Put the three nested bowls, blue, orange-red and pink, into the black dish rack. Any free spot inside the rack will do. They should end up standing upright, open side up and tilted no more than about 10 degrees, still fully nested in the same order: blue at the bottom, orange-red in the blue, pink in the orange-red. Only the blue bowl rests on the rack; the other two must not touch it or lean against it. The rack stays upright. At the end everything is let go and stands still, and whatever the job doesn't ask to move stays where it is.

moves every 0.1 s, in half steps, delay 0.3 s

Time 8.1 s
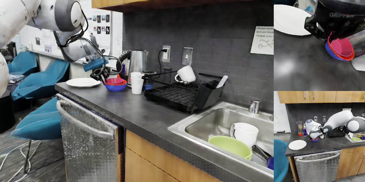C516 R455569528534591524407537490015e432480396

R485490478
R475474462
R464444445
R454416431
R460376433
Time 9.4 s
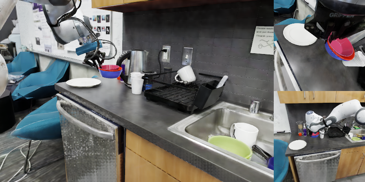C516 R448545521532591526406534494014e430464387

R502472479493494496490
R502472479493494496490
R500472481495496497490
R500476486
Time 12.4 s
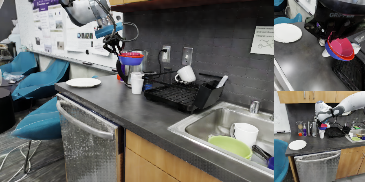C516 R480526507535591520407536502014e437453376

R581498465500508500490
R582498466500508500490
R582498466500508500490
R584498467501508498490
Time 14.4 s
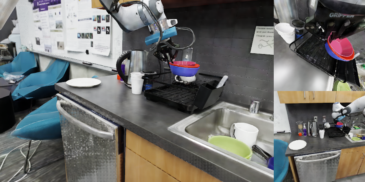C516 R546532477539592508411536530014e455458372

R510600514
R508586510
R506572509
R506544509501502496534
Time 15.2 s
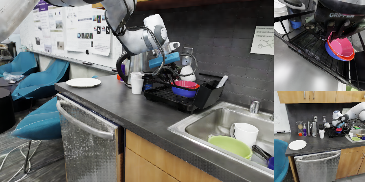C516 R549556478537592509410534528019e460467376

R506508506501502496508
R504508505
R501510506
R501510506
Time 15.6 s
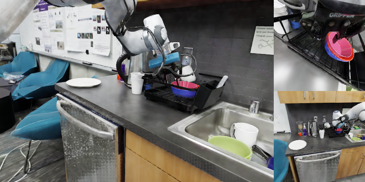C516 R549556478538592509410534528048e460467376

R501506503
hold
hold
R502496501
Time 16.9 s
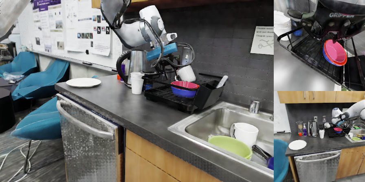C516 R547543481542590512412537529048e457462374

R469508467494502508500
R474512474494502508500
R477508477496500507500
R479500481497500505500
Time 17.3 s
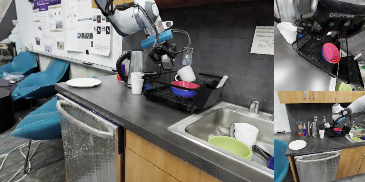C516 R541533478542590511412538529048e452455370

R483494486
R489494491
R496496495
hold
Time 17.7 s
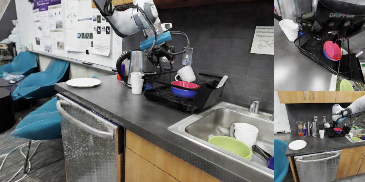C516 R539535476541591509412537529049e451454369

R503504502
R503504502
R502504504
R503502507
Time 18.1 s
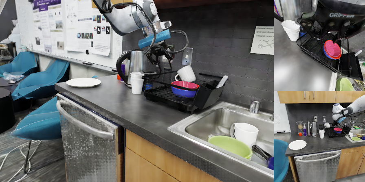C516 R538534474540591508411536529049e451452368

R503502507
R504502505
R504502505
R504502505
R504502505
R504502505
R504500505
R504500505
R504498505
R504498505
R504498505
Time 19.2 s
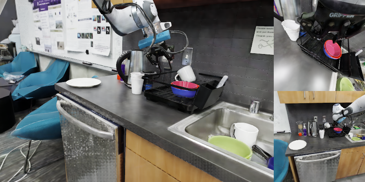C516 R538534474540591508411536529049e451453368

R502500504
hold
hold
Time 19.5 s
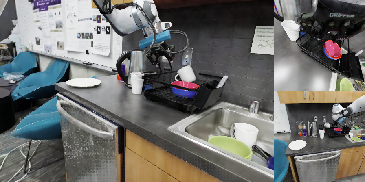C516 R538534475540591508411536529049e451453368

done
